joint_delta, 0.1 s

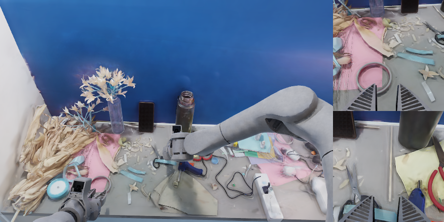R joints 28 -15 -136 -101 149 16 -46, 596 -14 58, 55 3 -83, 5 -100 0, 37. L joints 122 46 -20 -150 -66 44 35, 380 264 93, 70 -7 -71, -11 -99 -1, 32. Camera -35 39 876, 75 -2 -66, 1 -100 3

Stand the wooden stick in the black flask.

R501498499500503499499501 L500500500500500500500501
